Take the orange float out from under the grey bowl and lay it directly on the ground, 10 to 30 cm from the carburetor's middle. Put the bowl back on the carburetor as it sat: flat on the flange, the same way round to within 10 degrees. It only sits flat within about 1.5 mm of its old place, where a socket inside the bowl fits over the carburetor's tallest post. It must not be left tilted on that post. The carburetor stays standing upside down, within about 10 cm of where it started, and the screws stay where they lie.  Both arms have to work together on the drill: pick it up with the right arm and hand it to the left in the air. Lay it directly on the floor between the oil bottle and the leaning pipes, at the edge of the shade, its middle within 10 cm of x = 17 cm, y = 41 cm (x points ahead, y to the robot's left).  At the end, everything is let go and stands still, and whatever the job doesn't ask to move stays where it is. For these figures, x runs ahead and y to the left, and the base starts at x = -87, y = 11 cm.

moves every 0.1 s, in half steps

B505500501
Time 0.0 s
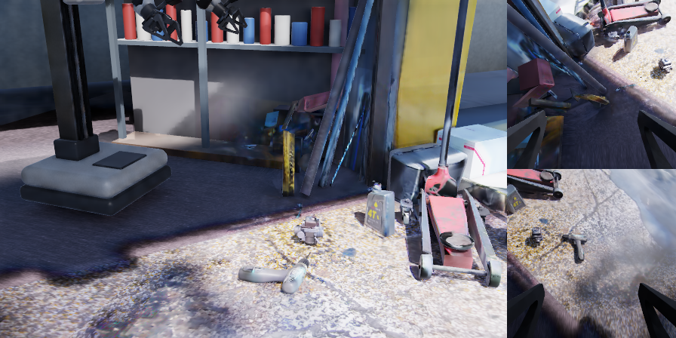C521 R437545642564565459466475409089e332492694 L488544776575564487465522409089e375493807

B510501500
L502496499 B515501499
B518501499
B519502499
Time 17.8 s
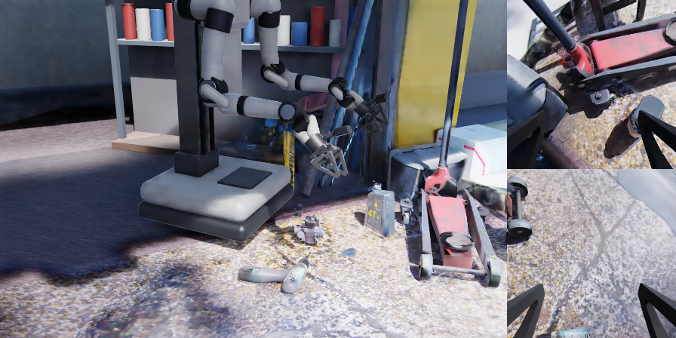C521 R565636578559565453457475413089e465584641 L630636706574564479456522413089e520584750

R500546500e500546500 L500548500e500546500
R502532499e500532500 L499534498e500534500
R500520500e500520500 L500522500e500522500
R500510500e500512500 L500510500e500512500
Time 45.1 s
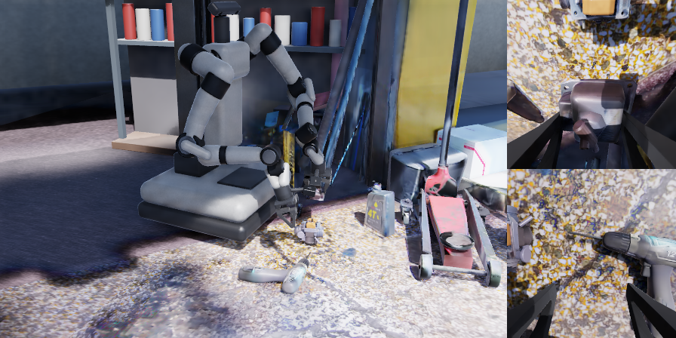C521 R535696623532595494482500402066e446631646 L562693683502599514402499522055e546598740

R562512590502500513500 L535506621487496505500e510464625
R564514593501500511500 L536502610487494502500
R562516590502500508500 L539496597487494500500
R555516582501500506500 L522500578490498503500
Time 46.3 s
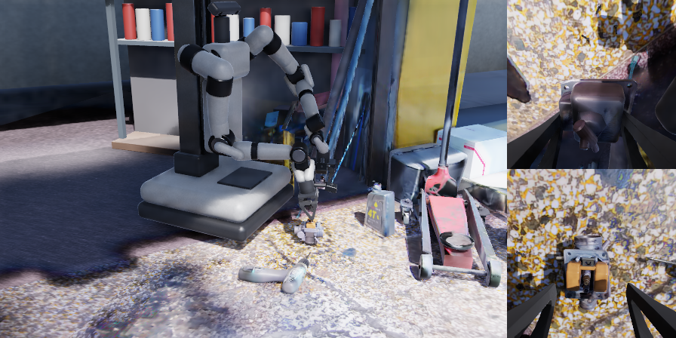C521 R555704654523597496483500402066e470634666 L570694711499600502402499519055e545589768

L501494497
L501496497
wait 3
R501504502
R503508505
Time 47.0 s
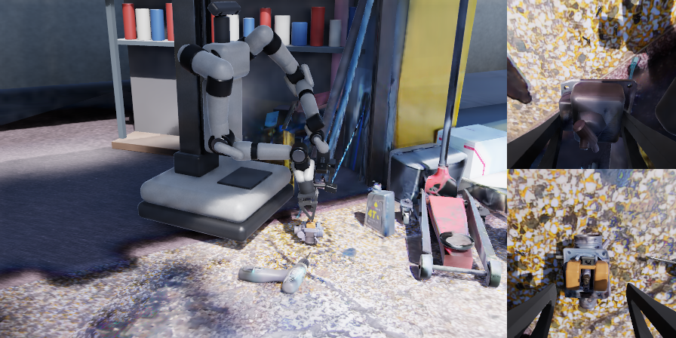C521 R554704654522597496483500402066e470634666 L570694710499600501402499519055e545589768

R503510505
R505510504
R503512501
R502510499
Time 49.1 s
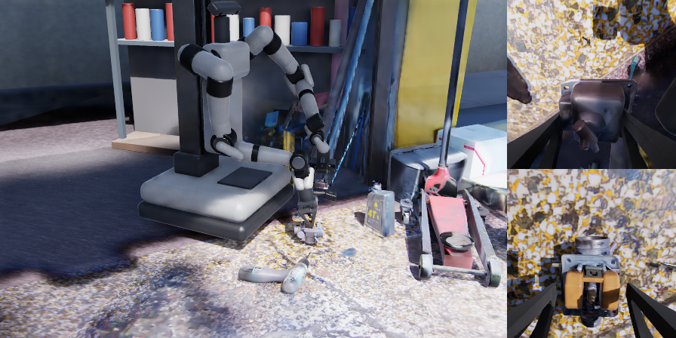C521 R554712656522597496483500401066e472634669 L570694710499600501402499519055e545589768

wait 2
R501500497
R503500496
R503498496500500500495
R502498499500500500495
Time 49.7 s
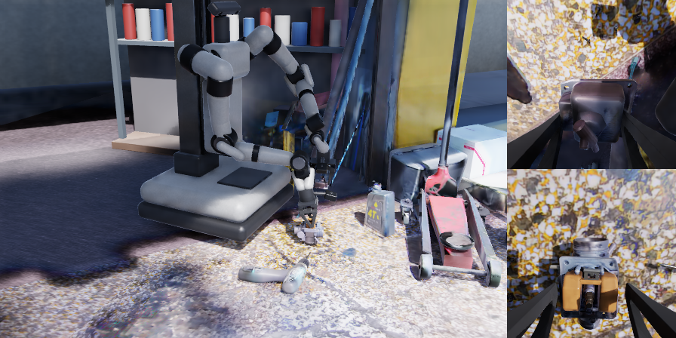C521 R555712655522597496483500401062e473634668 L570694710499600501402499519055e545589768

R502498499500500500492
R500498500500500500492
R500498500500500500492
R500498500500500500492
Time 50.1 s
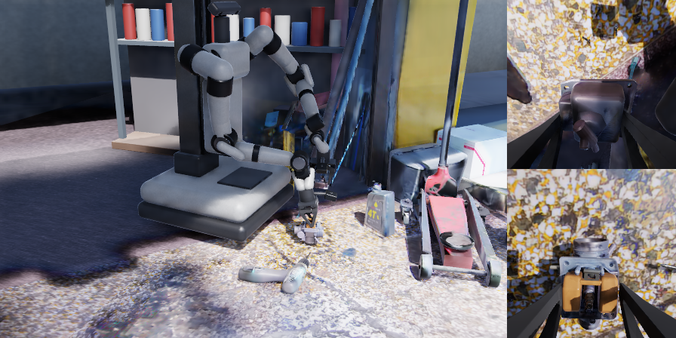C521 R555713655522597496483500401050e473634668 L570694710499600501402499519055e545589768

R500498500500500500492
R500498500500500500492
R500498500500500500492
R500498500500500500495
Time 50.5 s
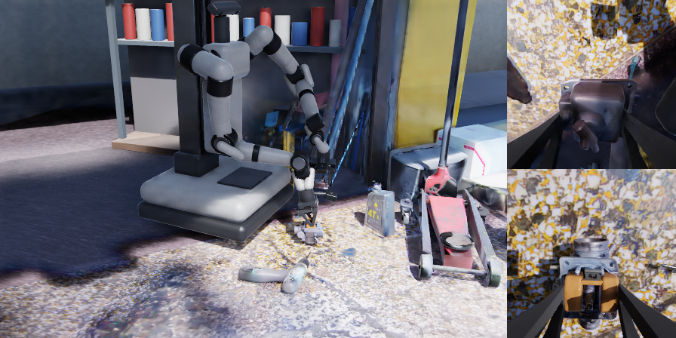C521 R555713655522597496483500401047e473634668 L570694710499600501402499519055e545589768

R500498500500500500495
R500490500500500500506
R500484500
R498466501
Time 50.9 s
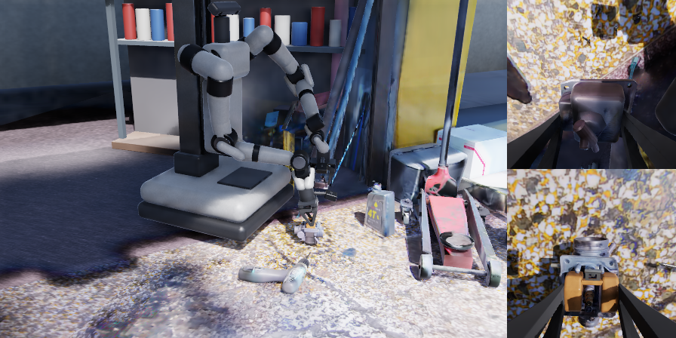C521 R555711655522598496483500402047e472634668 L570694710499600501402499519055e545589768

R501448502
R496438497
R492436497
R468462478500496500500
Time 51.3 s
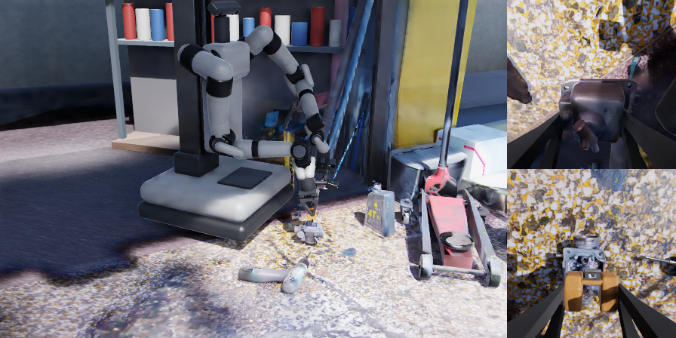C521 R555700652523597496482500402047e470634667 L570694710499600501402499519055e545589768

R450488463
R441506458499494503500
R442516460
R445518454
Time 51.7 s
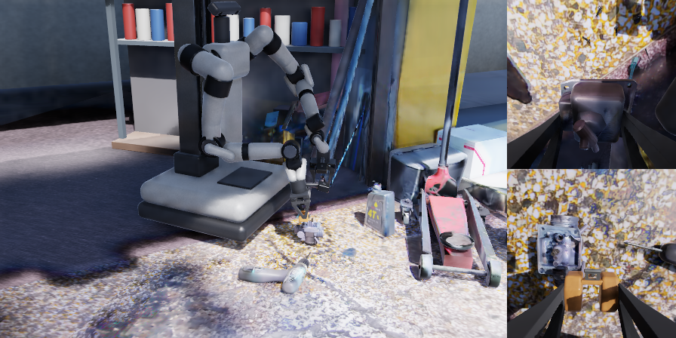C521 R545701645523597496485499401047e461635660 L570694710499600501402499519055e545589768

R444520452501496502500
R446524456
R447526453500496500500
R448526455
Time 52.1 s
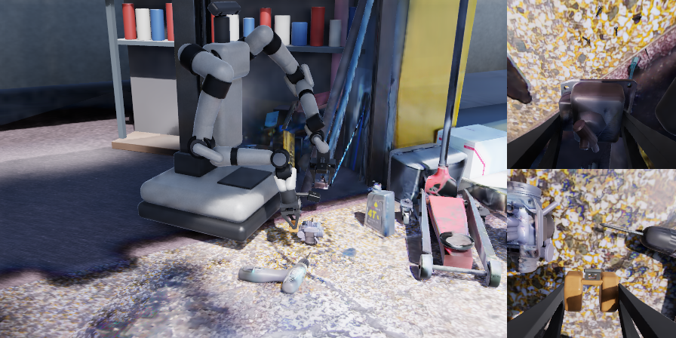C521 R535706635523597497487500401047e452634653 L570694710499600501402499519055e545589768

R449534461501496502500
R452540464501494502500
R459540467
R457552473
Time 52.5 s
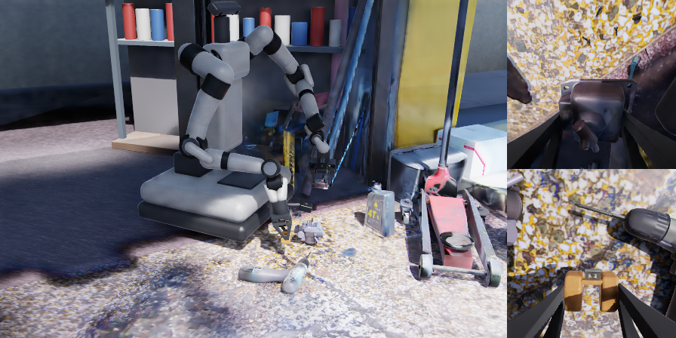C521 R528713627524597497490499401047e447633649 L570694710499600501402499519055e545589768

R467554483501498502500
R471550488
R482530491
R487524493
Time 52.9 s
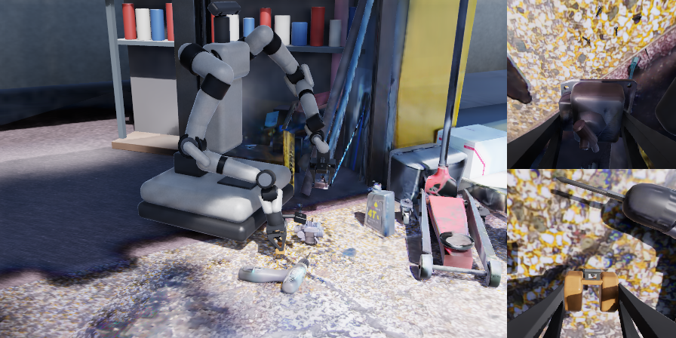C521 R524721624523597497491500400047e446633649 L570694710499600501402499519055e545589768

R494524496
R491526496501498502500
R498518496
R501512497
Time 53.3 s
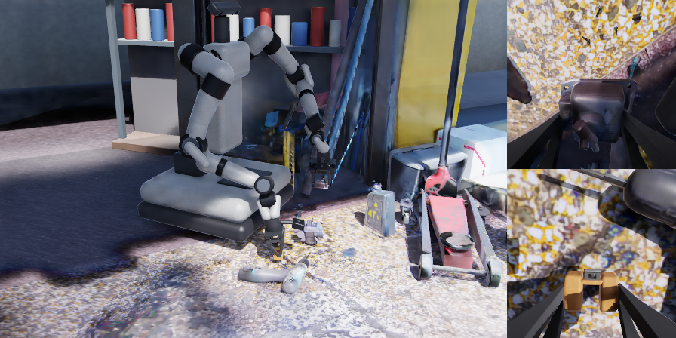C521 R522726623522597498492500400047e447633648 L570694710499600501402499519055e545589768

R500512500
R498514501
R500514500
R503512501
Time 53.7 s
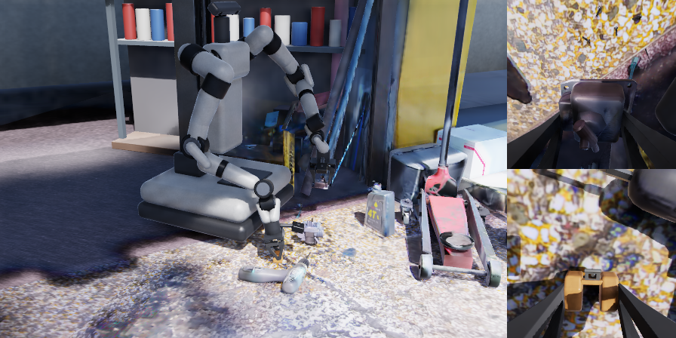C521 R522729623522597498492500400047e448633649 L570694710499600501402499519055e545589768

R503504501
hold
hold
hold
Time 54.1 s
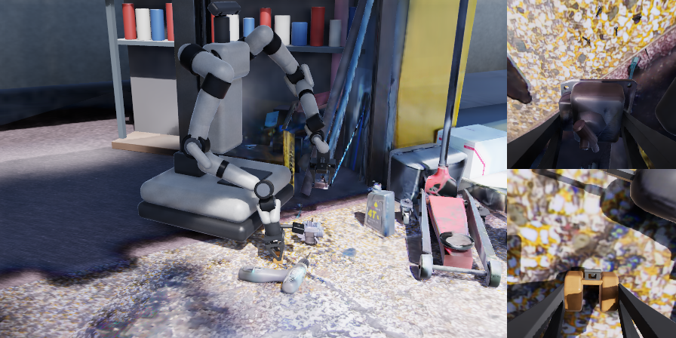C521 R522730624522597498492500400046e449633649 L570694710499600501402499519055e545589768

R500498500500500500514
R500498500500500500514
R500498500500500500510
hold
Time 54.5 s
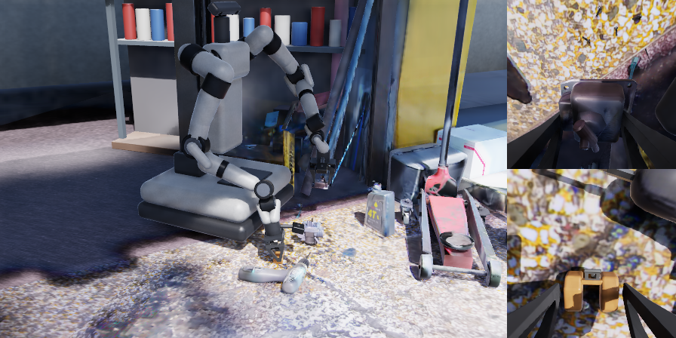C521 R522730624522597498492500400059e448633649 L570694710499600501402499519055e545589768

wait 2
R500490500
R500482500
R497462499 L492498484
R497444499 L486498469
R487446480499500494500 L474500439499498498500
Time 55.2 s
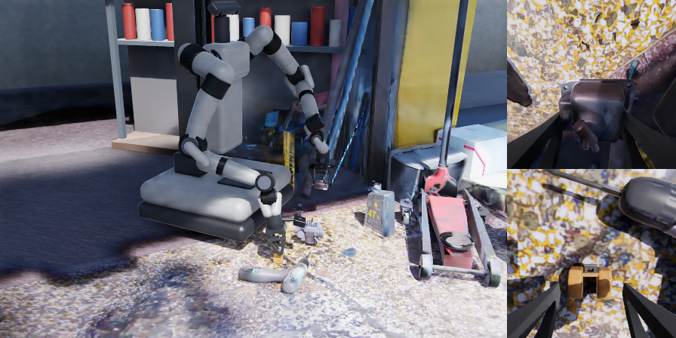C521 R524722623524597498491500400059e445632648 L569694707499600501402499518055e546591765

R477456460499500485500 L464504417
R460480426497500477507 L456506397499496498500
R456496413499498471507 L455504388500496496500
R455504411499498471508 L455504386
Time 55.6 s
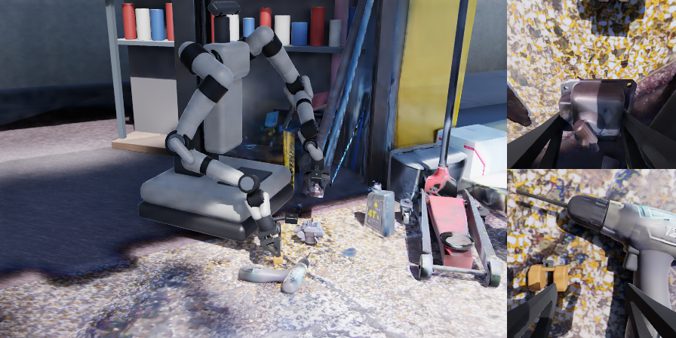C521 R520716606543590495491499400065e435630645 L561695688501600501401501516055e545600752

R455508420498498474505 L454506387499498498500
R460510439501498479505 L460510395
R468508451501500484500 L463512396498498496500
R482504469501500488500 L468514411
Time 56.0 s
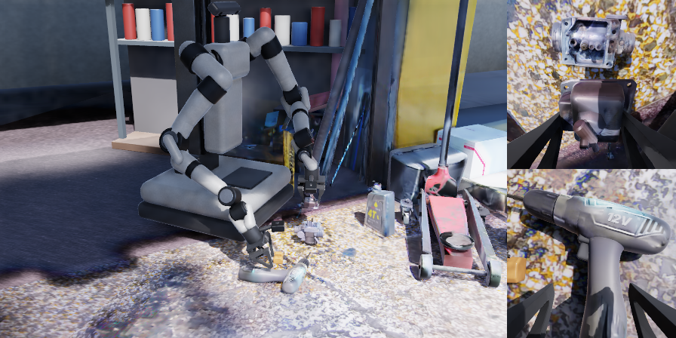C521 R514717593555583495492499400070e431628644 L554698668502600500401502515055e541607736

R488502481501500493500 L474518426
R494500496 L488520454
R495500498 L499520471
R496500502 L501514484
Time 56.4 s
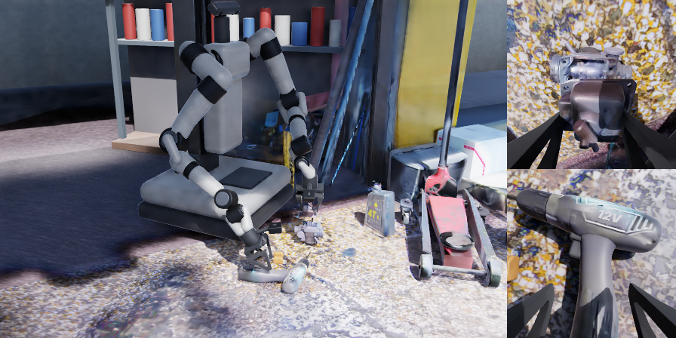C521 R513718592557582495492499400070e431628644 L552702660503600501401503514055e537609726

L501510493
R496500502 L497502495
R496500502 L497498495
hold
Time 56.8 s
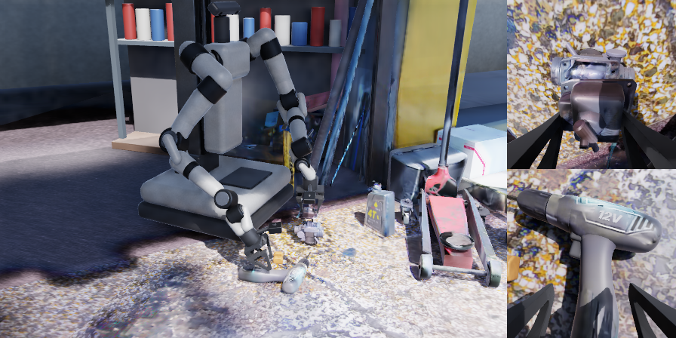C521 R513718592557582495492500400070e431628644 L552703660503600501401503514055e537610725

hold
hold
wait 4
R499504498 L502504499
R498510496 L504508498
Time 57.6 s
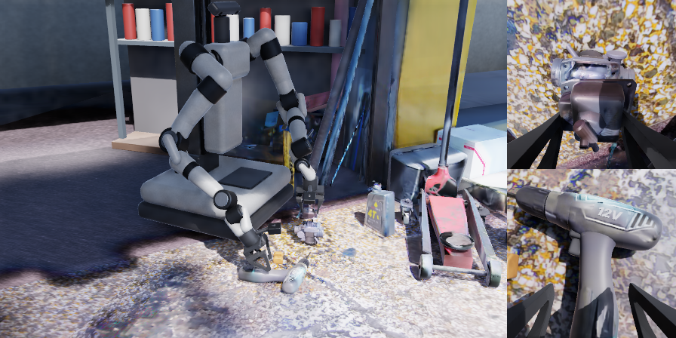C521 R512719591557582495492500400070e431628643 L553704659504600501401503514055e536610724

R500508496 L504510498
R505504493 L501510497
R508504494 L503510496
R504508495 L501508497
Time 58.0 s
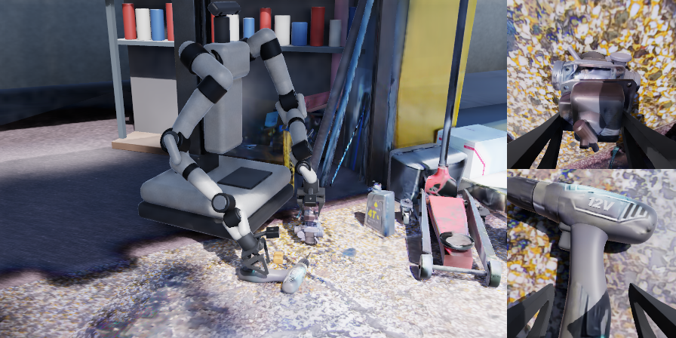C521 R511721589557582494491499400070e432628643 L554706659504600501401504514055e536610723

R507508501 L503508496
R511510504 L504510494
R509508504 L503510496
R509508504 L498504496
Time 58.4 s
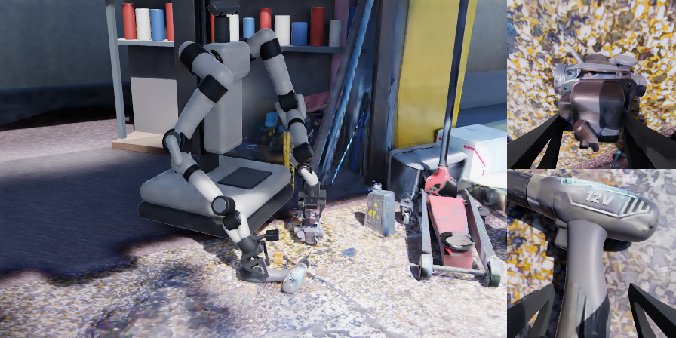C521 R511723589557582494491499400070e434628642 L554708658504600501401504514055e535610721

R509508504
R510508506
R510508506
R509510504
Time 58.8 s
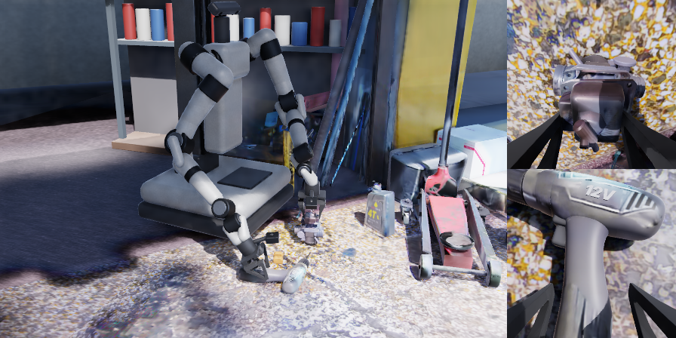C521 R511725589557582494491499400070e436629642 L554708658503600501401503514055e535610721

R509508504
R509508504
R511508504
R509506504
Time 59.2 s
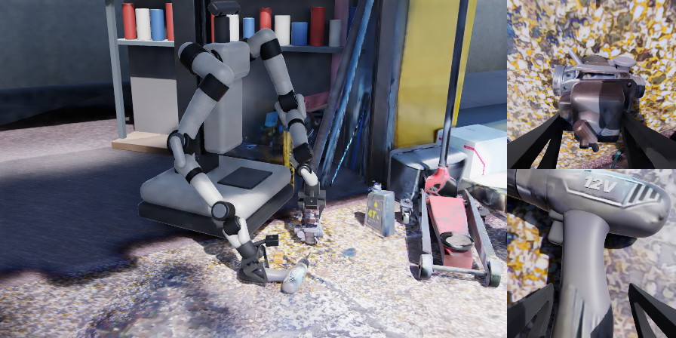C521 R510728589557582494491499400070e438629642 L554708658503600501401503514055e535610721

R510508506
R511510504
R509508504
R511500504
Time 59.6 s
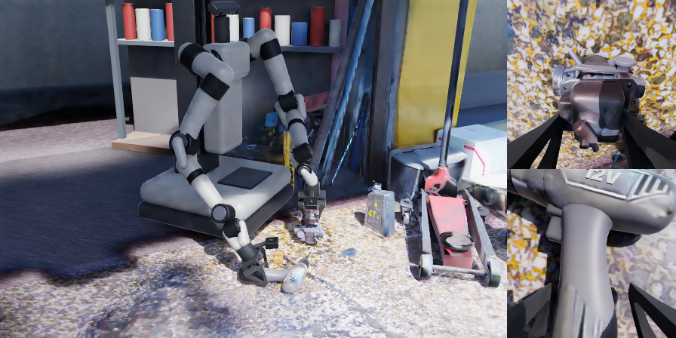C521 R510730589557582494491500400070e440629642 L554708658503600501401503514055e535610721

R511496504
R511498504
R509498504
R506498504
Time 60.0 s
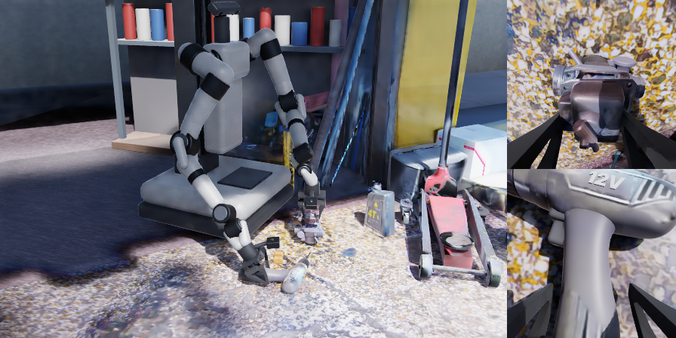C521 R511730589557582495491500400070e440630642 L554708658503600501401503514055e535610721

R503496501
R503496501
L500500500
L502504499
L502504499
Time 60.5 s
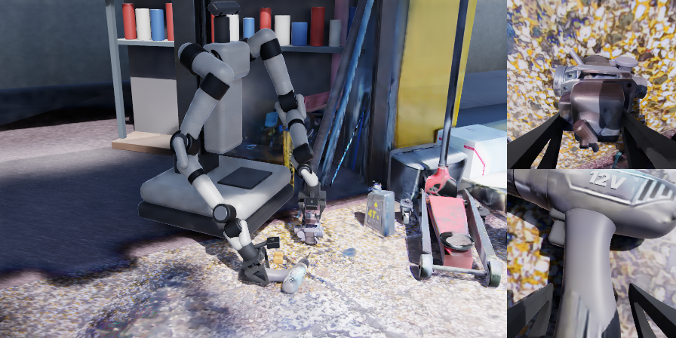C521 R511730589557582495491500400070e440630642 L555709658503600501401503514055e535610721

L501504497
L500504496
L500506496
L499506498
